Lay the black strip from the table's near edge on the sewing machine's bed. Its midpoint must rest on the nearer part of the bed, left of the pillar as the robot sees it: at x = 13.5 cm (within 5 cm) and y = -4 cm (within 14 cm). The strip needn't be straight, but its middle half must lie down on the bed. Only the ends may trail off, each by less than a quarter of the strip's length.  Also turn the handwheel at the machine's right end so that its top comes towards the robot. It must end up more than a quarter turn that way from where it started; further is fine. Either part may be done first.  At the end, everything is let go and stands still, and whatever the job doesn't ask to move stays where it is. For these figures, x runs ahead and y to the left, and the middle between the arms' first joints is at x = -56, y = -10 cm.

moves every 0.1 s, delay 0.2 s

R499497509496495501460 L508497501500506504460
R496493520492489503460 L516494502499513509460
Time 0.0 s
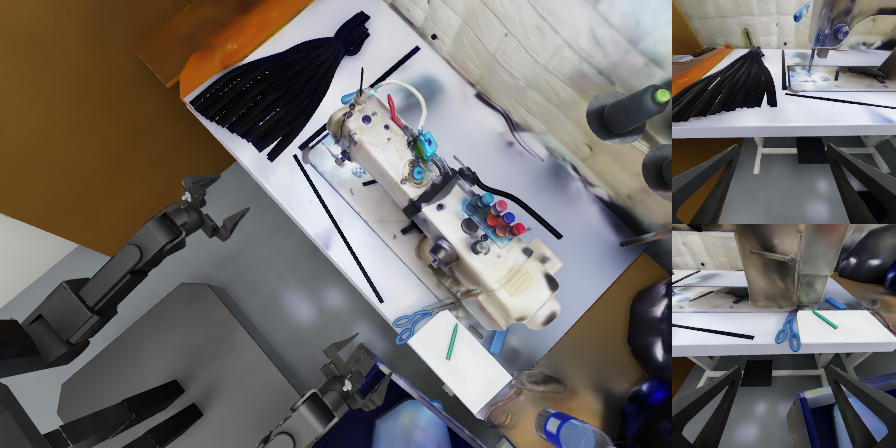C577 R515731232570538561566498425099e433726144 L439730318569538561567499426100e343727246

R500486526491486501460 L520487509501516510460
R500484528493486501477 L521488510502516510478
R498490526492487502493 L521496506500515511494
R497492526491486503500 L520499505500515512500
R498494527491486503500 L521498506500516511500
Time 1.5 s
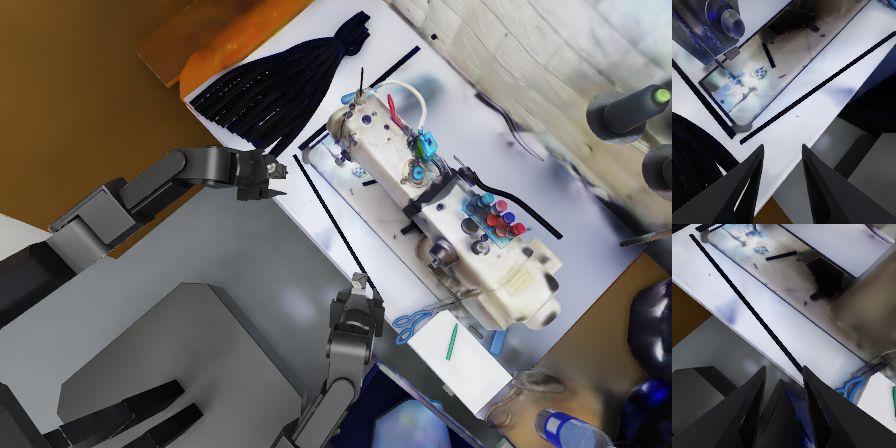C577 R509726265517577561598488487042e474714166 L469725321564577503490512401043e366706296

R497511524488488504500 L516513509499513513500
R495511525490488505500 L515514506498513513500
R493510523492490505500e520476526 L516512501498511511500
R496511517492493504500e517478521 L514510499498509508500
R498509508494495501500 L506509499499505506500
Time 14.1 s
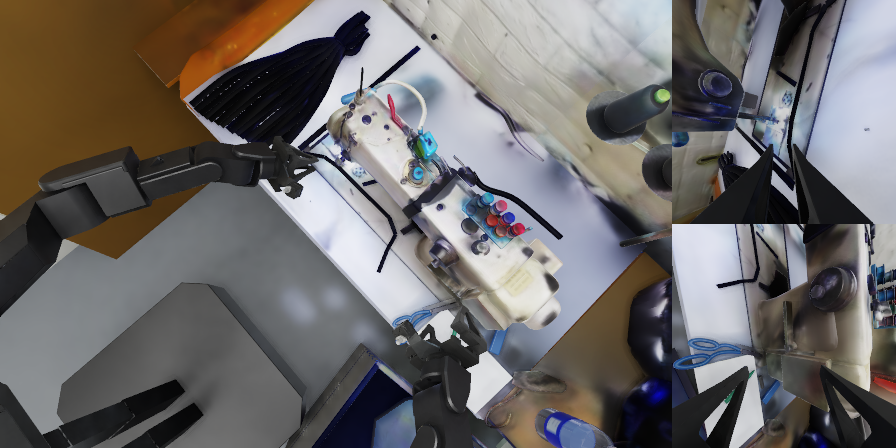C577 R546703249526563573559429540089e510668142 L484728334581554521469571437022e370690311

R529487477498503498500 L493498501
R525493480497502499500 L494498501
R525493482496500499500 L493498500
R535485480497501498500 L492497500
R528488483498502499500 L493498501
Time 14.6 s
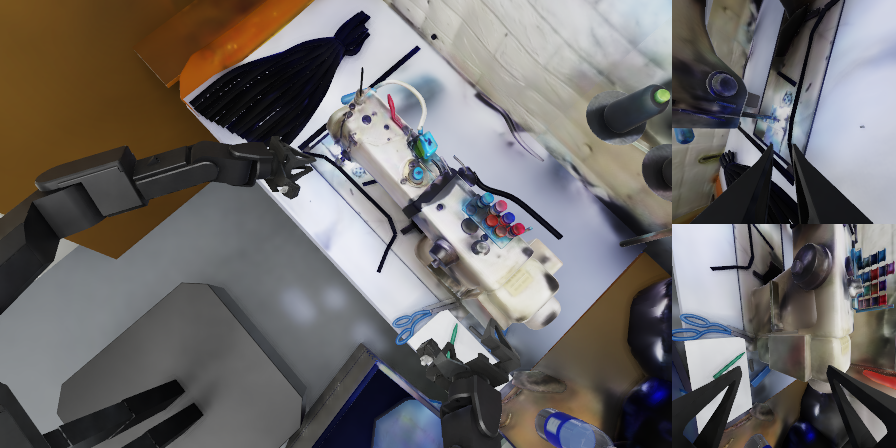C577 R556696242525564572556430543098e511661140 L483726333581554521469571437022e368690311

R529493483497503500500 L494498501
R530495487497500500500 L494498500
R536491488497502499500 L493497501
R526491493 L494498501
R517499502 L495499502
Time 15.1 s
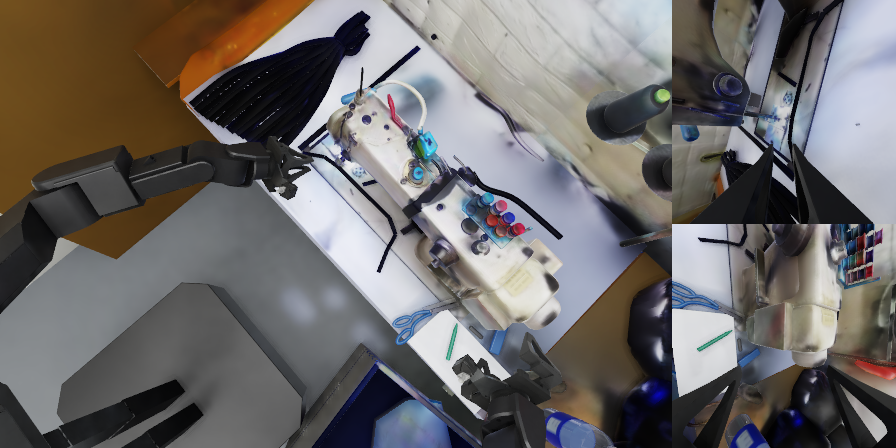C577 R570689236526566570554430546099e514653142 L481725333581554521469571437022e367690312

R514505507498499500500 L495499501
R515504508 L495499501
R513501506 L494499501
R512502502498501500500 L495500502
R510503502 L495500501
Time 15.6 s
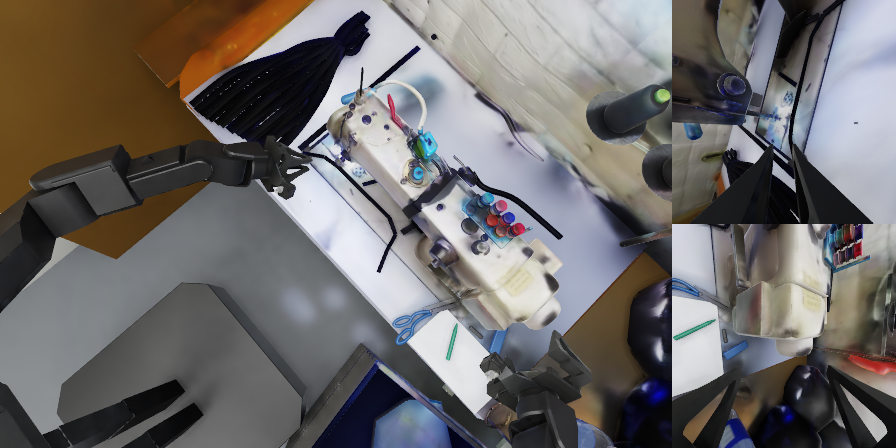C577 R578687237527567570554430547099e516648149 L481724333581554521469571437022e366689312

R508502503 L495500502
R508502504 L495500502
R508502503 L495500502
R507502502 L495500501
R504502501 L496501501
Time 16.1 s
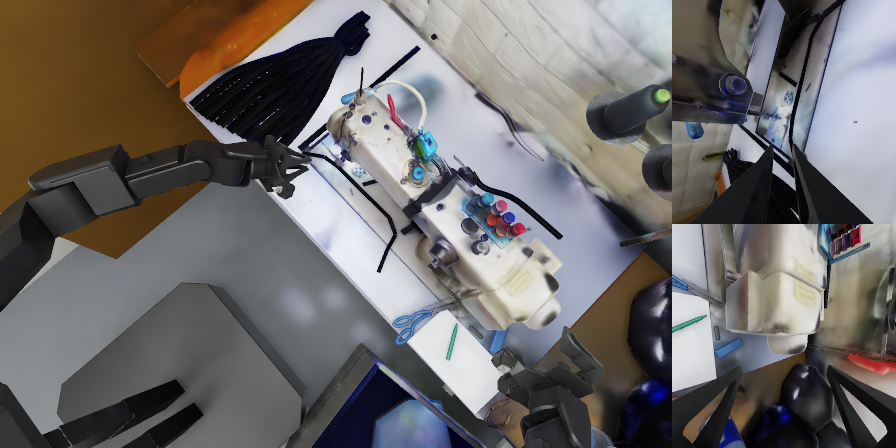C577 R582687239527567569554430547099e517646154 L480723333582554521469571437022e365689312

R502502500
R501503500
R501502500
R500502500
hold
hold
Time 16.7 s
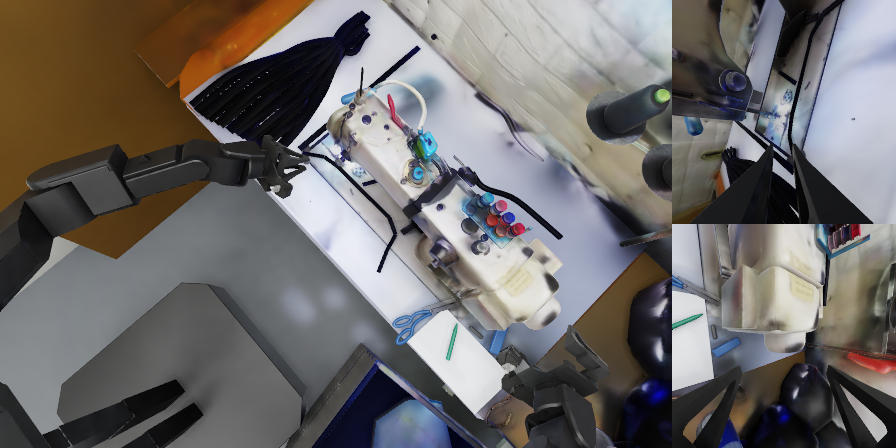C577 R584687239527567569554430547099e517645156 L479724333581554521469571437022e364690312

hold
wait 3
R505510509
R509517517
R506519519
R505515515
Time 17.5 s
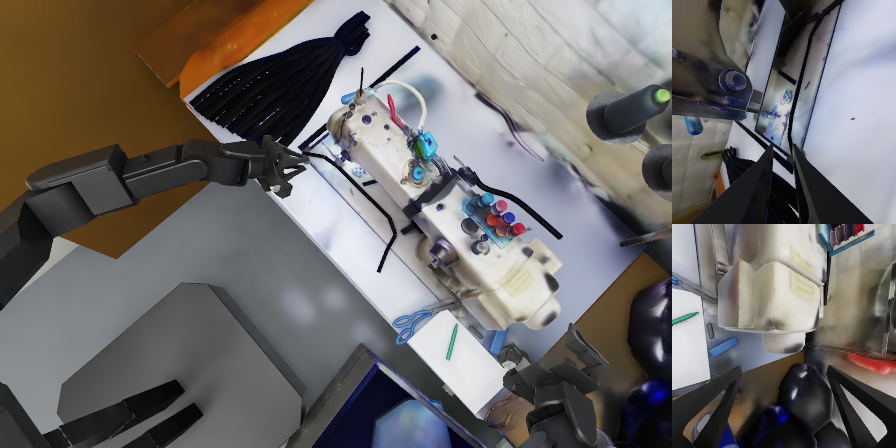C577 R585689241528567569553430547099e517645158 L479724333581554521469571437022e364690312

R509511507
R510510504
R506509505
R503507505
R503505504
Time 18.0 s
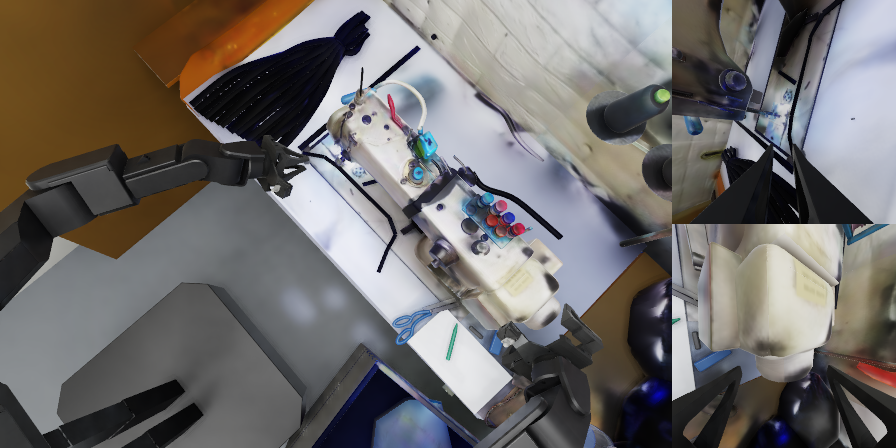C577 R587696248527568568554430548099e517645170 L479724333581554521469571437022e364690312

R504505503
R504504504
R503503504
R502501501499500500462
R501500499499500500462
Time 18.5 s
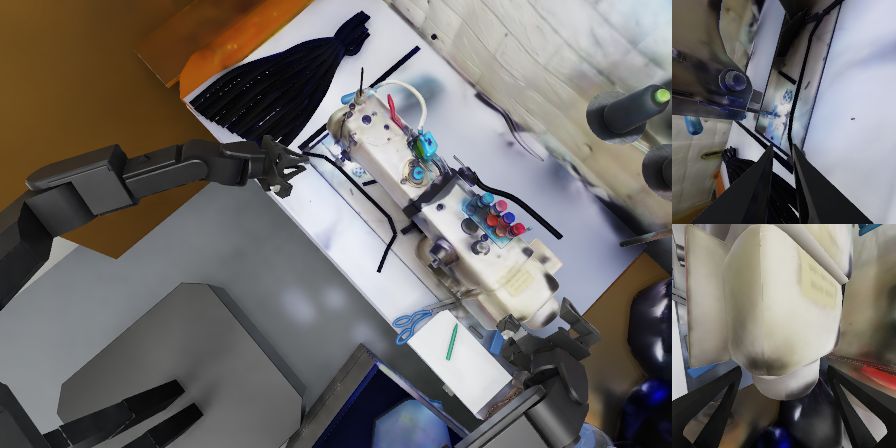C577 R589698251527568568554431548099e516645176 L479724333581554521469571437022e364690312

R501499499500500500475
R501499499501500500491
R501499499500500500491
R500500499500500500491
R501499499502501498490
R500499500503500497490
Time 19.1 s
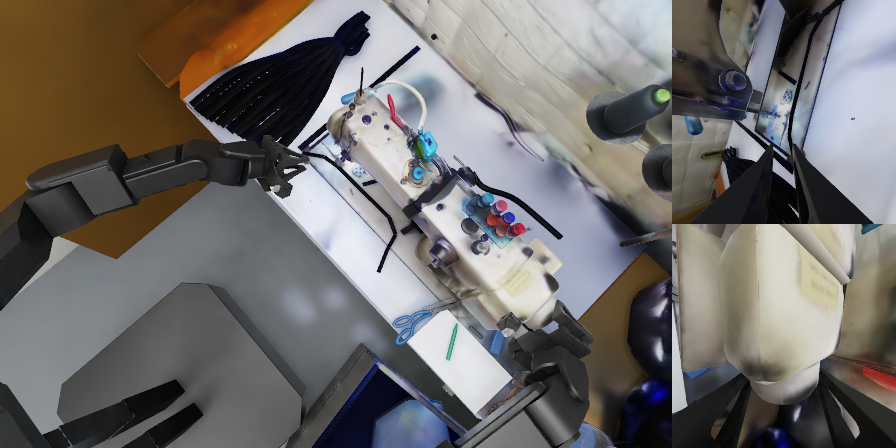C577 R589699251527568568554431548070e516645177 L479724333581554521469571437022e364690312

R501499498505500495490
R501499498506500493490
R501499498508500491490
R501499498509500490490
R501499498509500489490
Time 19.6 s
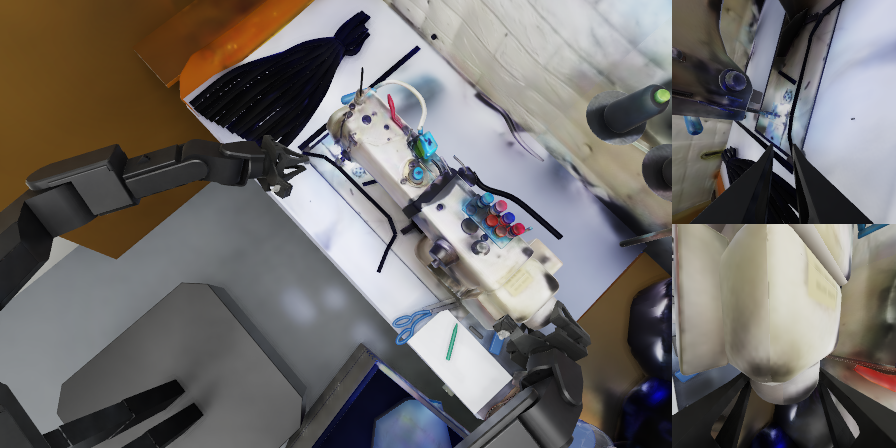C577 R589698251531562572549425544070e516649172 L479724333581554521469571437022e364690312

R499498500510500489490
R500498500511500488490
R500498500512501487490
R499499500512501487490
R499499499512501487490
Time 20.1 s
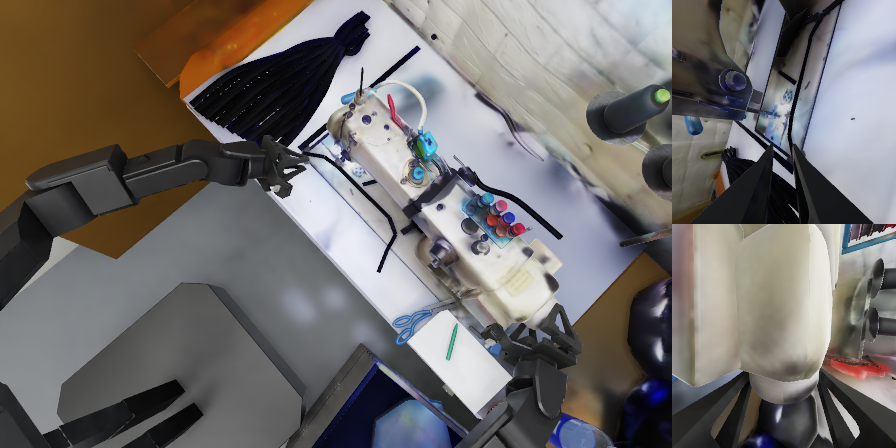C577 R589698251540541582533410529070e515658162 L479724333581554521469571437022e364690312

R499500499512501487490
R500500498512501487490
R500501498511500488490
R500501498511500488490
R501501498510500490490
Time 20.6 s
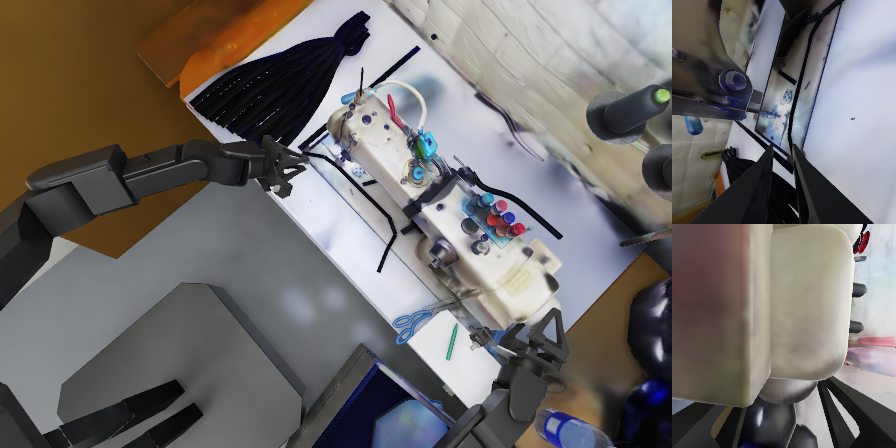C577 R590698252548512587509401509070e512668160 L479724333581554521469571437022e364690312

R501502498509500491490
R501502498507501493490
R501502498505501495490
R501502498503501498490
R501502498
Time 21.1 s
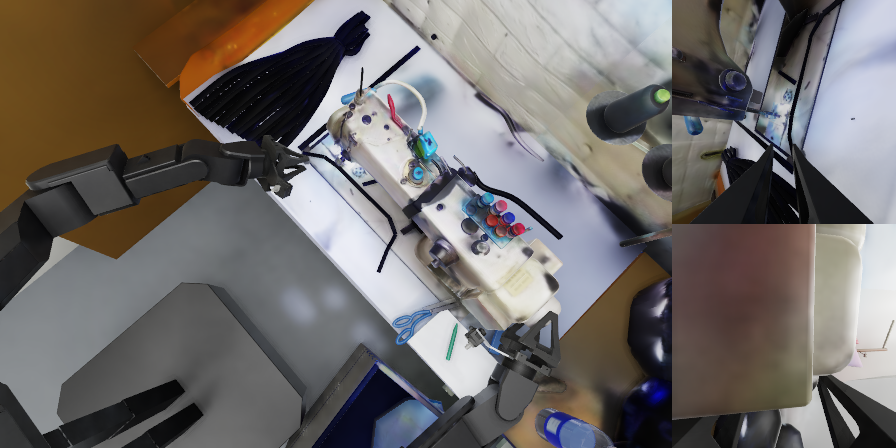C577 R590697252548490587492401493070e510674167 L479724333581554521469571437022e364690312

hold
R501502499
R501502499
R501501498
hold
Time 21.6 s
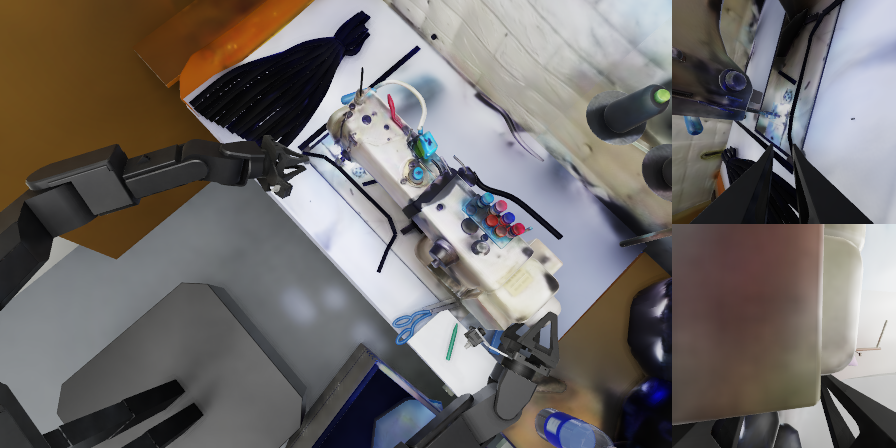C577 R590697252548488587490401492070e509675169 L479724333581554521469571437022e364690312

hold
hold
R500499500500500500522
R500499500500500500522
R499499501500500499516
hold
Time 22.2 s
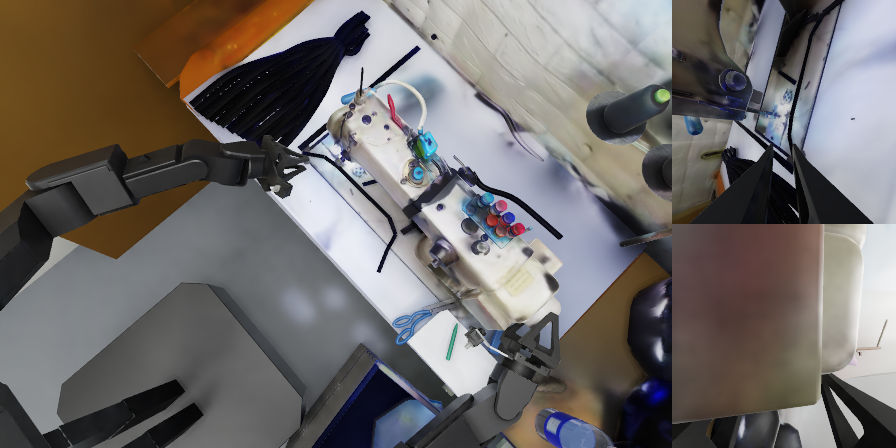C577 R590697251548488587491401491082e509675169 L479724333581554521469571437022e364690312

hold
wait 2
R501501498497500504500
R502502496494500507500
R499496494491498509500
R498495494488498512500
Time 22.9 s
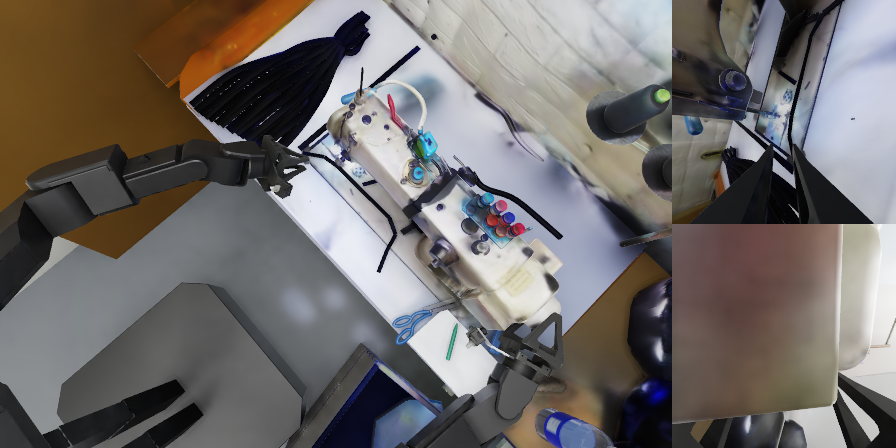C577 R591699251550493586495400495090e510674167 L479724333581554521469571437022e364690312

R496490499488498511500
R496487503489498511500
R495486507490497512500
R497487505489498512500
R499489504489499512500
